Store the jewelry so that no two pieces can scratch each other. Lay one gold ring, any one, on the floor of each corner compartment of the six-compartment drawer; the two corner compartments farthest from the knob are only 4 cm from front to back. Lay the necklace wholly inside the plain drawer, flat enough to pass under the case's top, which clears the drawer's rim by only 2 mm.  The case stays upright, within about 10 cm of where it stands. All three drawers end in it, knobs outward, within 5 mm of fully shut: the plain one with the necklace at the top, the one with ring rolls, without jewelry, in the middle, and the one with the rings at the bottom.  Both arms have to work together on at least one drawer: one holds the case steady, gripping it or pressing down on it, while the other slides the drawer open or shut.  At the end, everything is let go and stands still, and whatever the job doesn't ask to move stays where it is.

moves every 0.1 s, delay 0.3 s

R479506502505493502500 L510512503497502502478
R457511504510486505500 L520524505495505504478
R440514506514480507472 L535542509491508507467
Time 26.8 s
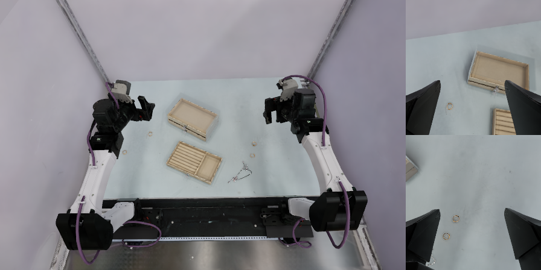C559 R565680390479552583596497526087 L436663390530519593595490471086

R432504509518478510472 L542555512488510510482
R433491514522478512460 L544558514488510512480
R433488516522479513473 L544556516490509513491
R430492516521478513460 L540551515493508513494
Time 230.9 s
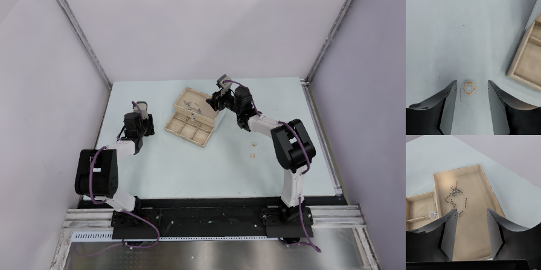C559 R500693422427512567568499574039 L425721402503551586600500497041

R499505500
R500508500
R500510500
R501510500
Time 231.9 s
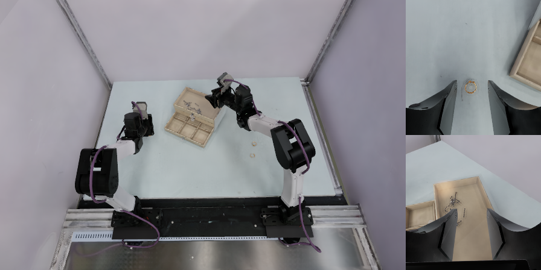C559 R499690423426506567567497574039 L425722402502552585600500498041

R501503499
R501503499
R501503499
R500503499
R500503499
R500502499
hold
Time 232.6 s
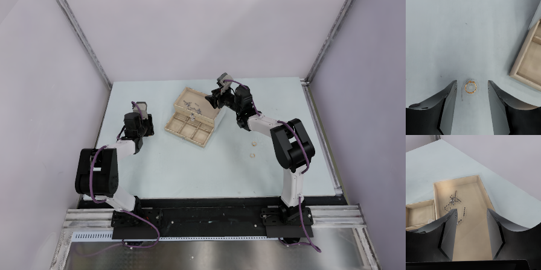C559 R499690423426507567567497574039 L425722402502552585600500498041

hold
hold
hold
hold
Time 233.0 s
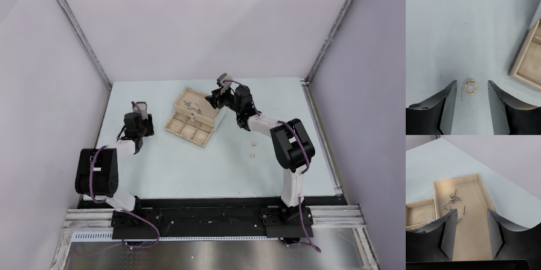C559 R499691423426507567567497574039 L425722402502552585600500498041

R522516488493508497500 L499514500496501501500
R544532476487515495500 L497528499492501501500
R560540463483520493500 L497539499489500501500
R567527462486522493500 L498543498488500501500
R568515466490523494500 L500532498492501501500
R567516466490523495500 L500521500495501501500
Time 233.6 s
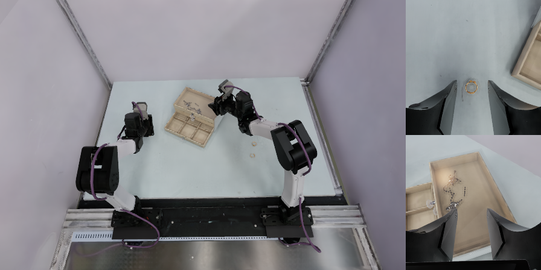C559 R505703417431519570571501570039 L424726402501555583600500499041

R566525464489524494500 L501512500497501501500
R566531462488524494500 L500508502
R563531463488524494500 L500507502499501501500
R561528464489523495500 L500508501498501501500
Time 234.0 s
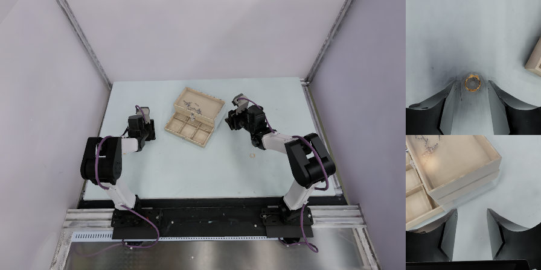C559 R525713403448536578584502555039 L423736401501564577600500499041

R552521472492520496500 L500507500498501501479
R543516476494517497500 L500507499498501500479
R530509486497513499500 L501507497498501500465
R520503491499509500500 L501507497498501500478
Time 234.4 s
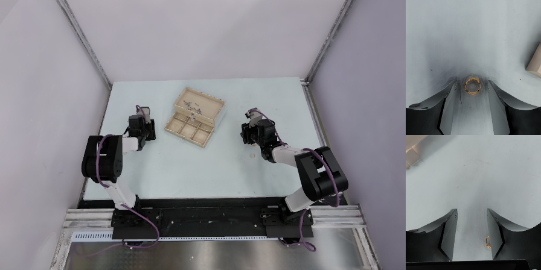C559 R544725390468550580593500537039 L423737402501564577600500499038

R512497498501507501500 L501507497498501501480
R506493502502505502500 L501507497498501501480
R504492504502504502500 L502491495501502500480
R503492504502504502500 L503475492505503500490
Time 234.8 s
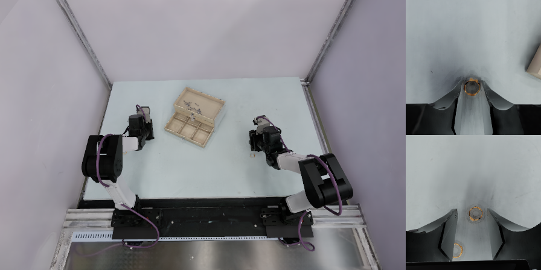C559 R552730384478556580596499528039 L423737402501564577600500499021

R503492504502504502500 L521460494506511500490
R503492504502504502500 L538446496508518500490
R503492504502503502500 L561448504505527501490
R502493504502502502500 L579456510501534501490
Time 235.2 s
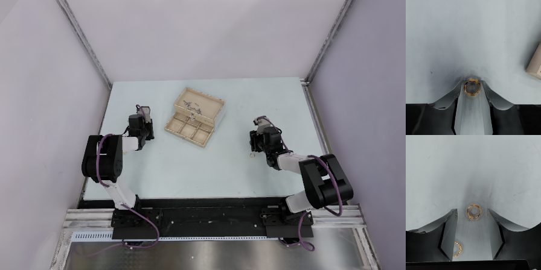C559 R553730384479556580596498527039 L424735402502563578600500498021

R501496503 L584477517496534501490
R500498502 L580500518492532502490
R499498502 L558517516491522503490
R499498502 L539520515493513502490
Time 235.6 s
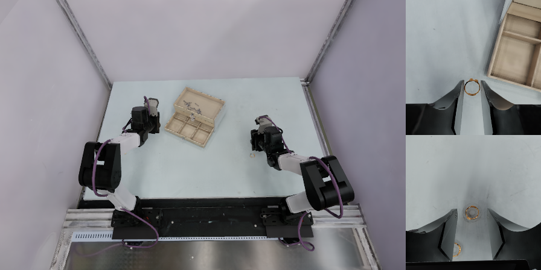C559 R554729384480555581597500524039 L439720406520558579597501475021

R499498502 L522507510498507501490
R499498502 L514494511502504500490
R499498502 L511489507503503499490
R499498502 L509490504502502499490
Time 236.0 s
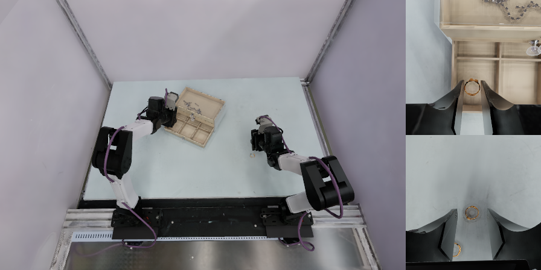C559 R554729384480555581597500524039 L456726413534565568590499456021

R499498502 L508492501
R499498502 L508493500
R499498502 L508493500
R499498502 L508493500
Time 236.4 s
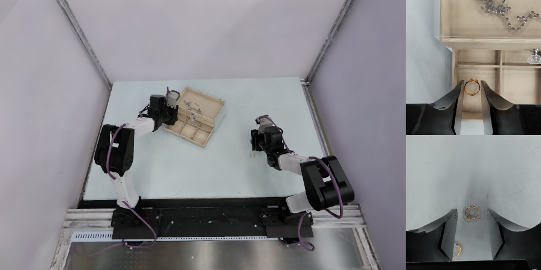C559 R554729384480555581597500524039 L457725415534564568589500455021

R499498502 L507493500
R499498502 L506494500
L504495499
L502496500
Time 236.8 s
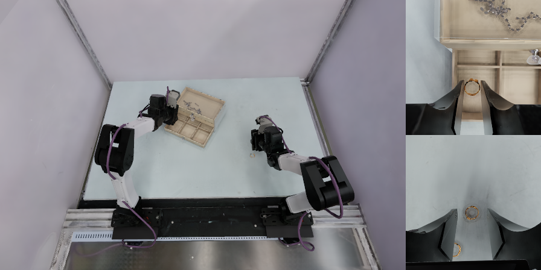C559 R554729384480555581597500524039 L457725415535564568589500455021

L500496500
L500497500
L500497500
L500497500
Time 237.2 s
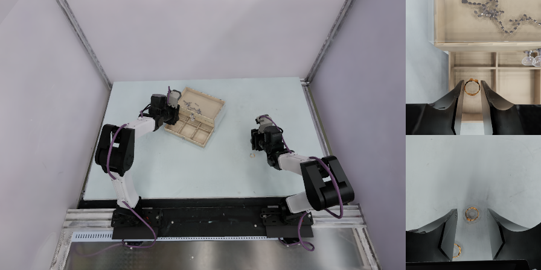C559 R554728385480554581597500524039 L459725415536564568589499454021

L500497500
L500497500
L500497500
L500497500
L500497500
L500497500
L500498500
L499499500
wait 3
R500513500496500499500 L503504508502500500490
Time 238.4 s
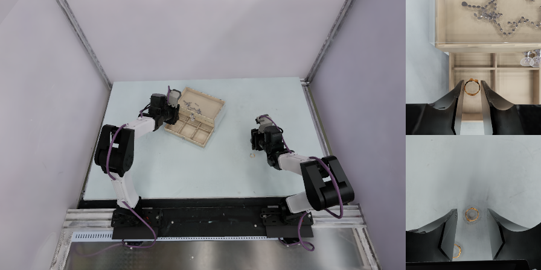C559 R554728385480554582597500524039 L459724415536564568589500454021

R499524500492500498500 L508506515503500500490
R499527500491500498500 L512511521503500500490
R499524498492500498500 L515517526
R499514498495500499500 L511524522
R499510498496500499500 L507528516498499501490
R499509498497500499500 L503526512
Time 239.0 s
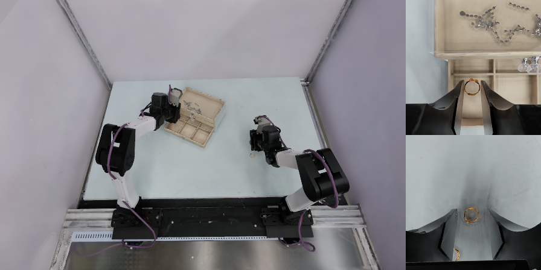C559 R554734385481560578597500524039 L461723418537562569588500453021

R500510497496500499500 L503522514498499500490
R500509497497500499481 L502517511
R501507496497500499481 L501514509
R500507495497500499485 L500511506
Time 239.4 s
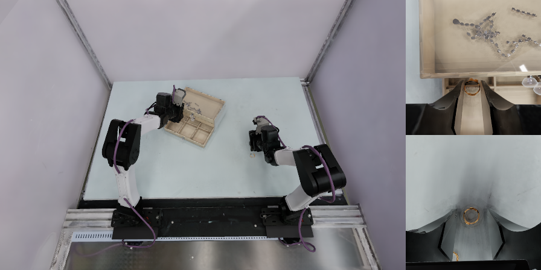C559 R553737386481562576597500524039 L463729421537563568588500452021

R500507494497500499500 L500510505
R500507494497500499500 L500510506
R501507494497500499500 L500510505
R501507494497500499500 L500510505
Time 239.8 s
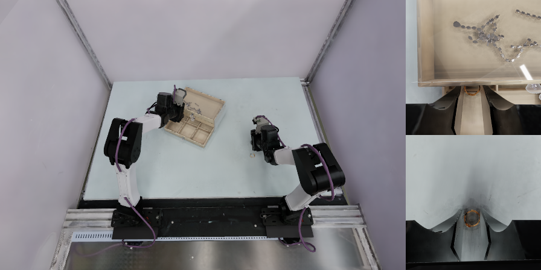C559 R553737386482562576597500524021 L464730422537563568588500452021

R501507494497500499480 L499508502499499500514
R501507494497500499480 L499505501499499500506
R501507494497500499482 L499502500500499500505
R501507494497500499482
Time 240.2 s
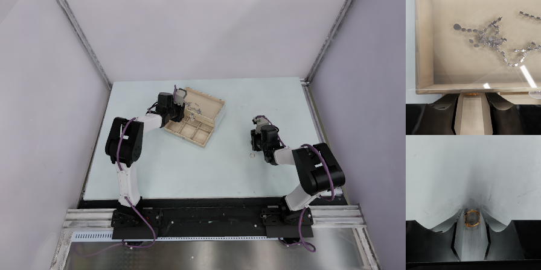C559 R553737386482562576597500524020 L464731424537563568588500452021

R502507494497500499482 L499498501
R502507494497500499490
R501507494497500499490
R501507494497500499490 L500499499500500501506
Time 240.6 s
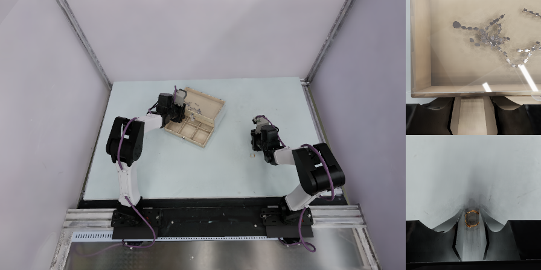C559 R553737386482562576597500524018 L464732424537563568588499452026

R501507494497500499490 L500500499500500501506
R501507494497500499490 L500499499500500501505
R501507494497500499490
R502507494497500500490
R501507494496500500490
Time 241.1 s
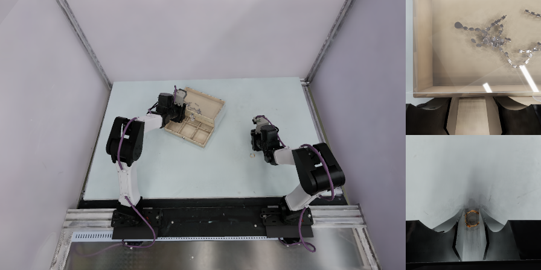C559 R553737386482562577597500523018 L464732424537563568588500453032

R501496494500500500490
R501486494503500501490
R503477492505501502490 L497486493502500499500
R504470491507503503490 L494472488504500499500
R499463487508506506500 L482462475505497498500
R493456486509509508500 L472455465506494498500
R486453484510510510500 L453470458504488499500
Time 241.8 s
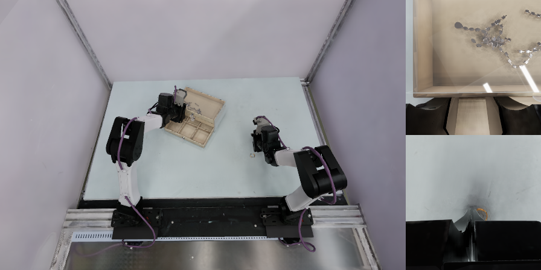C559 R554736384482562576597499523000 L464732423536563568588500453032

R500500500500500500500 L500500500500500500500
R500500500500500500500 L500500500500500500500
R504507503 L510507506
R496488505505499501500 L502506490
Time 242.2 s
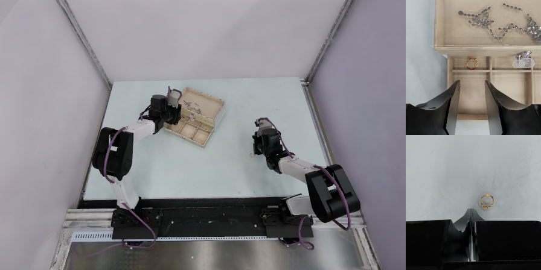C559 R551727378482558579598503520000 L459719414535558573589502455032

R493470515512498504500 L499500492
R493473515512498504500 L498499493
R495476514511499503500 L498500493
R494476514510499503500 L498501493
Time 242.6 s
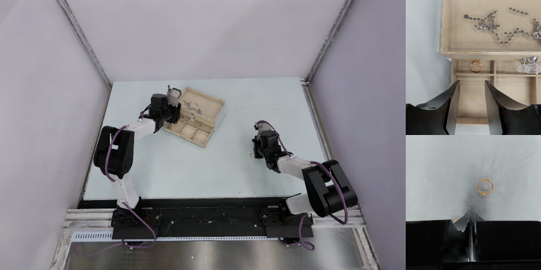C559 R554734375486567573598501518000 L460720416535558573590502456032

R495477513510499503500 L498501494
R495482511508499503500 L499501496
R496489509505499502500 L500501498
R497495505503499501500
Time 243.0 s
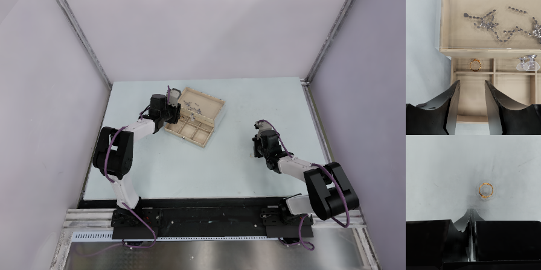C559 R553732376485564575598502518000 L459720415535558573590502456032

R499498503
hold
hold
hold
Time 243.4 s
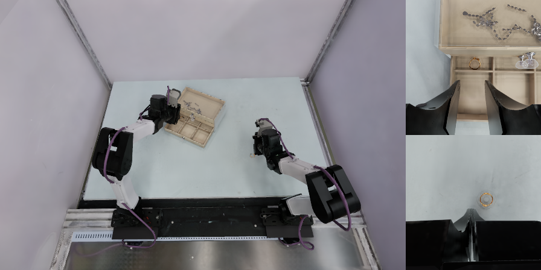C559 R552728378484559579598502519000 L459720415535558573589502455032

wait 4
R503501504500500499514 L476504487499493500500
R506501507501500499512 L453507474498487500500
R508500511503500499524 L433509464497481500500
R511498514504500499513 L421502469500475500500
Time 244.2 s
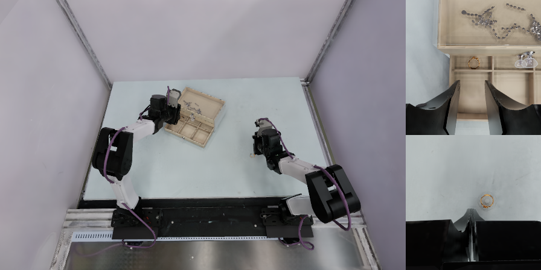C559 R552728378483559579598502519000 L459720414536559573589501455032

R510497515505499500521 L420499472502472500506
R509496515506499500512 L423503471503472500506
R506495513505499500512 L423505469503470500506
R504494510505499500505 L421506469503469500500
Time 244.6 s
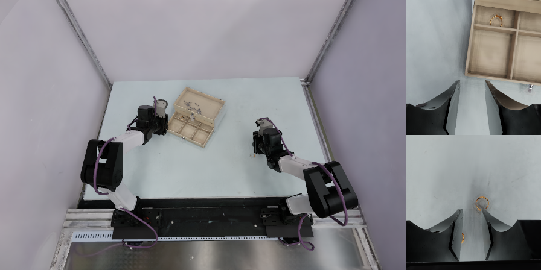C559 R554729380484559579598501520026 L442724400524564573595500469033

R502495507504499500500 L423504470504468500500
R502495505503499500500 L425503471504468500500
R502497504 L436503476504472500500
R502498503 L444503480503475500500
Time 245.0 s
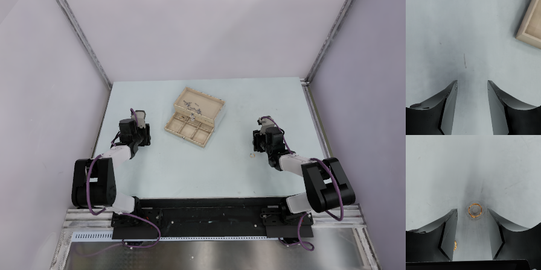C559 R556729383483557581598500520039 L419727387503564576600500496039

R502498502 L459501488503482501500
R501498502 L470501492503486501500
R500498501 L481499498503491501500
L487498501503493501500
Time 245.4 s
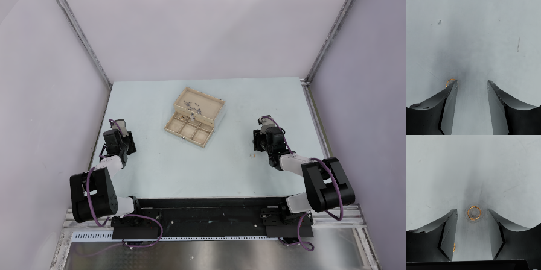C559 R556729384483556581598500521039 L401729378483564575598500522039

L490497503502495501500
L491497503502495501500
L491498503502495501500
L491497503502495501500
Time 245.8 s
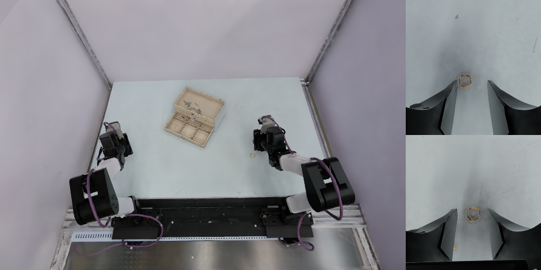C559 R557729384483555582598500521039 L398729376479563574596500528039

L492498503502496501500
L494499502501497500500
L496500501
L499501501
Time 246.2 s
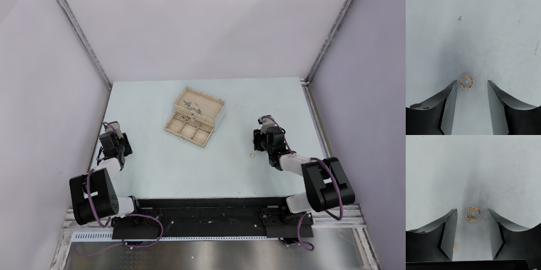C559 R557729384483555582598500521039 L396729376477562575595500530039

L500502501
hold
hold
L500498501
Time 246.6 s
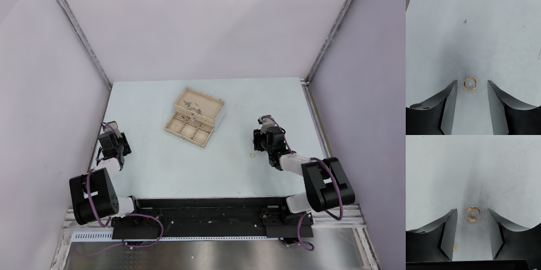C559 R557729384483555582598500521039 L395728376475562575595500532039

L500498502
L500498502
L500498502
L500498502
L500498502
R501512501497501500500 L498509501497501499500
R502524501493501499500 L496521499493501498500
R502528501492501499500 L496524499492501498500
R502528499491501498500 L499520499493502498500
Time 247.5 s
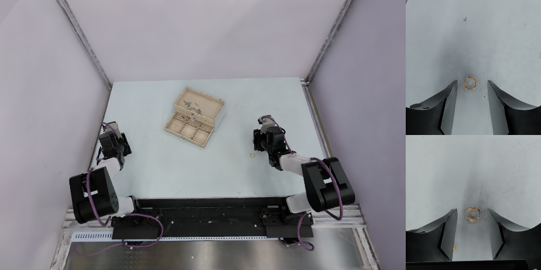C559 R557729384483555582598500521039 L395729376475562574595500533039

R502519498494501499500 L501510502496502500500
R501513500496501499500 L500504504
R501513499496500500500 L500505503498502500500
R502515498495500499500 L501507501497502500500
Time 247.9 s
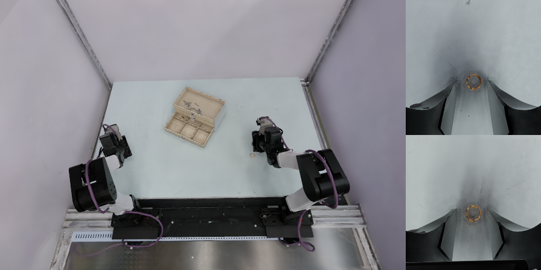C559 R557735384483561578598500521039 L394737375476569568594500534039

R501513498496500499500 L502507499497502500500
R502509498497501500500 L503507497497502500500
R502509497497501500500 L503507495497501499500
R502509496497501500500 L503507495497501499500
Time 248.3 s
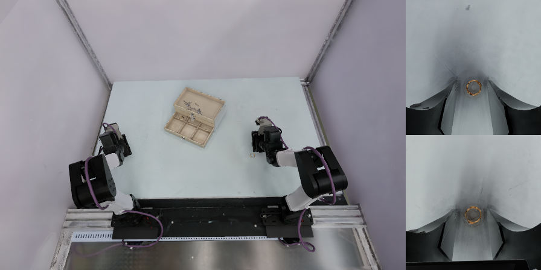C559 R556737385484562577598500521039 L393737377476569568594500533039

R502509496497501500500 L504507495497502499500
R502509496497500499500 L503507495497502499500
R502509496497500499500 L504507495497501499500
R502509495497500499500 L503507495497501499500
R502509494496501499500 L503507494497501499500
R502509493496500499500 L503507494497501499500
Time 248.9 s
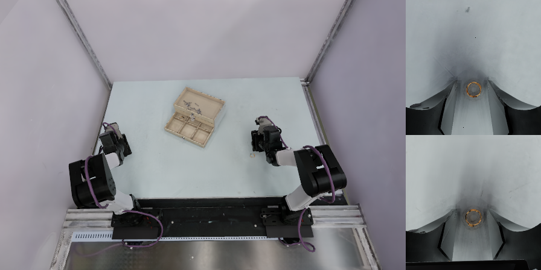C559 R556737385484562577598500521039 L393737377476569569594500533039

R502509493496500499500 L503507494496501499500
R502509492496500499500 L503506494496501499500
R502509492496500499500 L503507494497500499500
R503503492497500500500 L503501494
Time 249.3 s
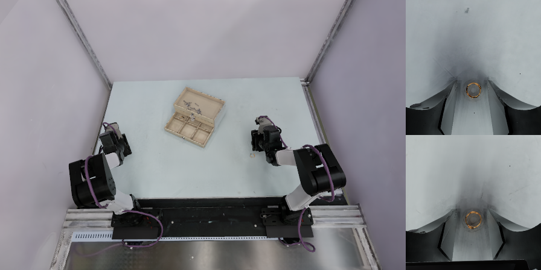C559 R556737386483561577598500521039 L393737377476569569595500532039

R503497492 L504496494499500500500
R503497492 L504496494
R503497492 L503496494
R501498495 L503498496
R501500496 L502499497499500500500
R500501496498500499500 L502500497
R501502496 L502502497498500499500
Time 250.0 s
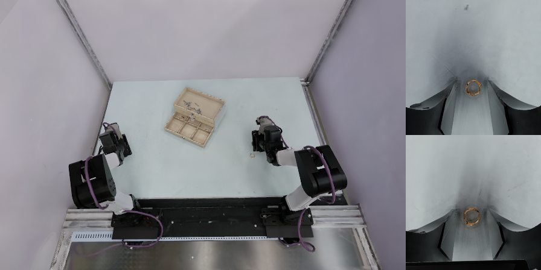C559 R557737385484562576598500521040 L394737376477569568595500532039

R501502496 L502502497
R500502496 L502502497
R500502496 L502501497
R500502496 L502502497
R500502496 L502502497
R500502496 L502501497
R500502497 L502501498
R500502497 L502501498
R501502497 L502501498
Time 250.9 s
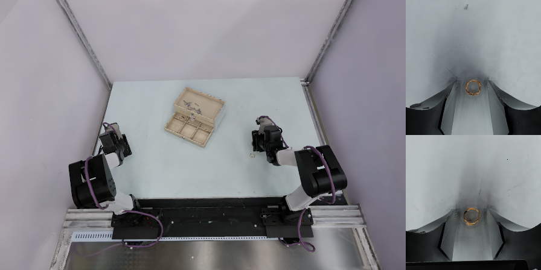C559 R557737385484563576598500521040 L394737376477570568595500532039

R501502497 L502501498
R501502497 L501501498
R501502498
R501502498
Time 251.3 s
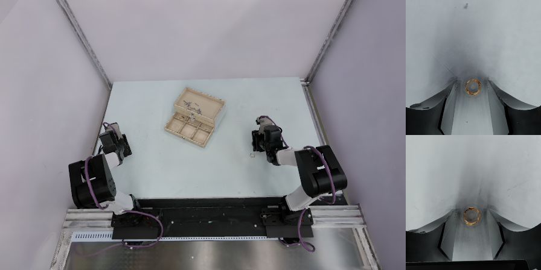C559 R557737385484563576598500521040 L394737376477570567595500532039

R501502498
R501502498
R501502498
R501502498
R501502498
R500502498
R501502498
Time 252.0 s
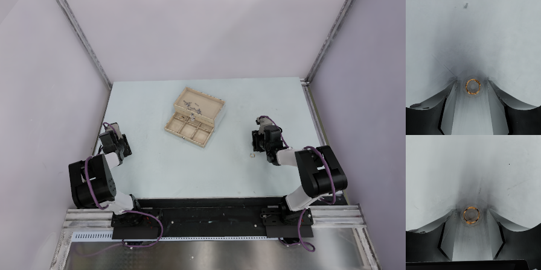C559 R557737385484563576598500521040 L394737376477570567595500532039

R501502498
R501502498499500500460 L501501499500500500460
R500502498499500500460 L501501499500500500460
R500502499499500500474 L500501499500500500474
R499502499500500500480 L500501500500500501481
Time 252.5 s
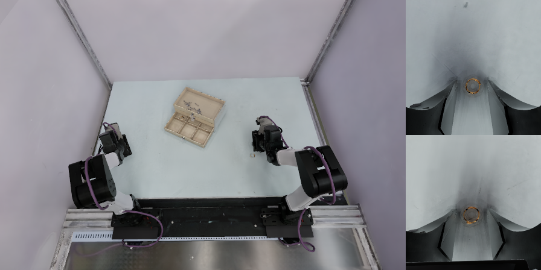C559 R557737385484564576598500521033 L394737376477571567595500532033

R500502499500500500480 L500501500500500501481
R500502499500500500480 L500501500500500501481
hold
hold
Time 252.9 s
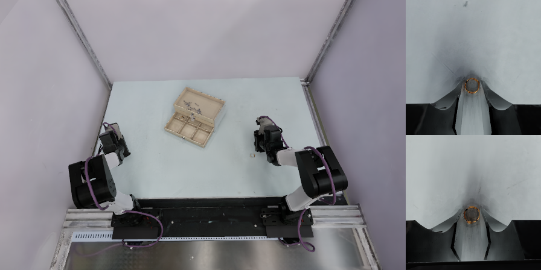C559 R557737384484564576598500521021 L394737376478571567595500532020

hold
hold
hold
hold
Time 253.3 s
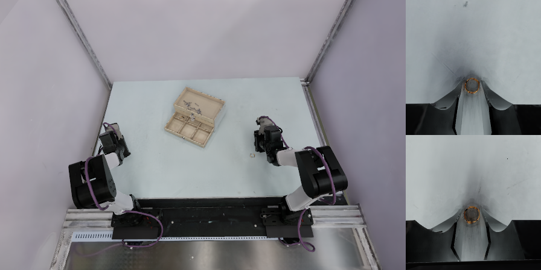C559 R557737384484563576598500521021 L394737376477571567595500532020

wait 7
R500495500501500501490 L500494500502500501490
R500489499503500501490 L500486500505500502490
R502475497507502502490 L501469500511500504490
R503461498512503503490 L500452502516501506490
R488456503510506505490 L510448514517508506490
R471451514509508506490 L520446529517515506490
R447454524504508507490 L532459537511521505490
R432455531501508507490 L539467540507525504490
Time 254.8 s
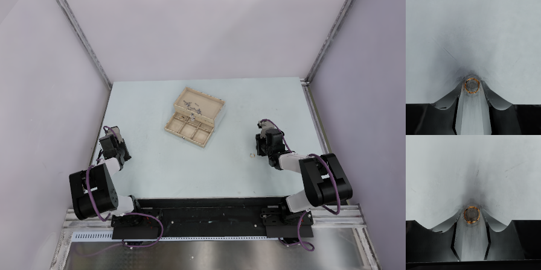C559 R559736378486566574598499519021 L396734371477569568595500532020

R425456536501511507490 L540464546508525503490
R424462533500513505490 L540462549509525503490
R423465530502515504490 L541463549509525502490
R422464530504516503490 L542464548509525502490
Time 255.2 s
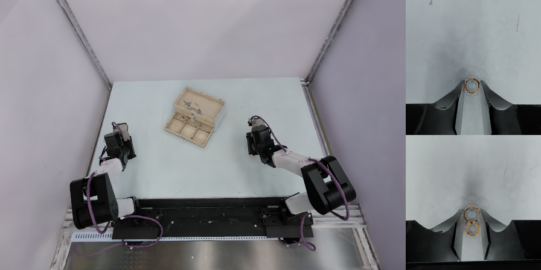C559 R545731377488571569598499518021 L406731374490569571599501513020

R419462530507518503490 L543464548509525501490
R416462530510518503490 L544465548509525501490
R413463530512517505490 L545465548510524500490
R413464529514515506490 L546465547510524499490
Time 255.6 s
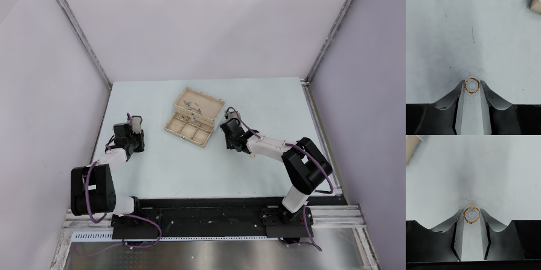C559 R523727380497577563599495511021 L419729381508572569599500489020

R435472530513511508490 L547465546510523499490
R456479531512508510490 L548465546510523498490
R478482528510507510490 L549465546511523498490
R484480529510506510490 L550466545511523497490
